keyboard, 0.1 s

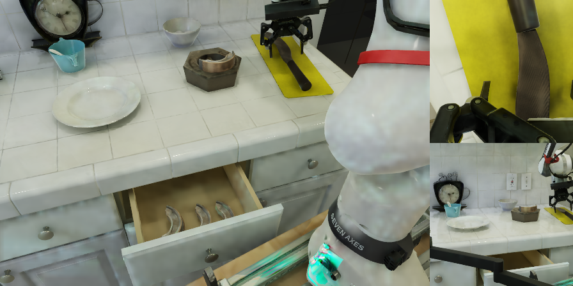R 223 483 906, 17 98 -8, -98 18 5, 87. Camera 714, 1 69 73, 100 -1 0

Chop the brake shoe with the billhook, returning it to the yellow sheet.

> s1 x40
